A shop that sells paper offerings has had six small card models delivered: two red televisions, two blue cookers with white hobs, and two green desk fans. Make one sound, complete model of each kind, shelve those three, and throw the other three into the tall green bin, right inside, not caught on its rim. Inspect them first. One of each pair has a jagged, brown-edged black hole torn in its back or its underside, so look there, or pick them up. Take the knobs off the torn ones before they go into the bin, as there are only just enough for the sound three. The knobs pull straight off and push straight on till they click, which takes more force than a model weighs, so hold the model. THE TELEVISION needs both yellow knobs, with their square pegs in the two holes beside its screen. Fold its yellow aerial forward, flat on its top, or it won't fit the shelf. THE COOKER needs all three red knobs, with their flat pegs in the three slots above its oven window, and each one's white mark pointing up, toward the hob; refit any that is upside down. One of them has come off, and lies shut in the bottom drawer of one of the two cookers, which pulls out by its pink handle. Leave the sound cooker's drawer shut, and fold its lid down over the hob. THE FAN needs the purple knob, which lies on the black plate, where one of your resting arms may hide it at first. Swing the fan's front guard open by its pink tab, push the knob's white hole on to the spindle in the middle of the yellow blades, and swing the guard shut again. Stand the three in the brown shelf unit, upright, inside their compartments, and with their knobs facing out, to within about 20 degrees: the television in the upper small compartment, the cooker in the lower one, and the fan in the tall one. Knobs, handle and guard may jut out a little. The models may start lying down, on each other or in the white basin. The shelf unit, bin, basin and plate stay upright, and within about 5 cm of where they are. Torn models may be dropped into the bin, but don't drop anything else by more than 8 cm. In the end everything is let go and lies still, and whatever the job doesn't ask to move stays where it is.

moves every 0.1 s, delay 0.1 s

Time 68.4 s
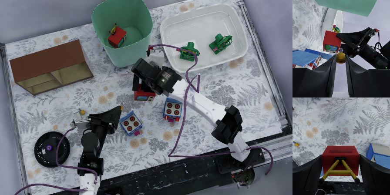C576 R507809339479591537597524498076 L483799311525525593504403525017

R498481499503500504490 L520499493505490510490
R499483498503500503490 L514500497507487511490
R501487498 L513502500508484512490
R501493498 L526502498509485514490
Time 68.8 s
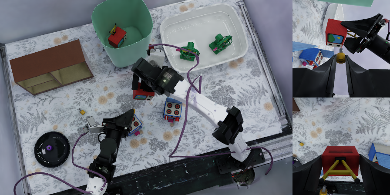C576 R506805339476589538596527498076 L493799308522523595511403521017

L532505498509486514490
R503505500 L522502503510484512490
R503506500 L514494507511483510490
R503506500 L510486508512485507490
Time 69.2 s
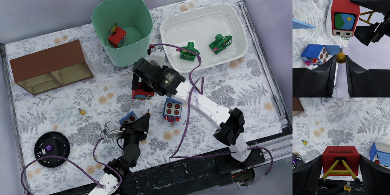C576 R506803339474588540596529499076 L507805305515522596524405518017

R503506500 L508480507512487504490
R502506500 L501481511510490502490
R502506499 L496486513507492501490
R502505499 L494488513505495500490
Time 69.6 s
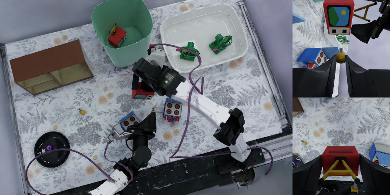C576 R506803339475588540596528499076 L511804307506514599528405512017

R502505500 L494490513503496500490
R501505500 L495492513503497500490
R501505500 L497494513502498501490
R501504500 L498496512
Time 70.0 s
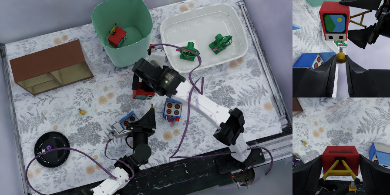C576 R507803339475588540596528499076 L510802310503513599527404511017

R501504500 L499496512
R501504500 L500495509
R500504500 L501495507
R500504500 L500495504
